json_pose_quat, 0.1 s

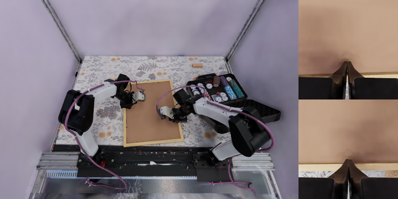R 213 -133 33, -2 39 -92, 100 8 1, 1. L 311 147 29, 1 -44 -90, -100 -6 2, 1. Camera -121 11 854, 51 2 -86, 0 -100 -2
{"right": {"position": [0.213, -0.133, 0.033], "rotation": [0.142, -0.662, -0.723, -0.139], "gripper": 0.001}, "left": {"position": [0.311, 0.147, 0.029], "rotation": [0.159, 0.711, -0.667, 0.157], "gripper": 0.001}}

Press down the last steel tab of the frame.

{"right": {"position": [0.203, -0.111, 0.023], "rotation": [0.199, -0.645, -0.723, -0.147], "gripper": 0.017}, "left": {"position": [0.301, 0.135, 0.013], "rotation": [0.188, 0.705, -0.665, 0.158], "gripper": 0.002}}
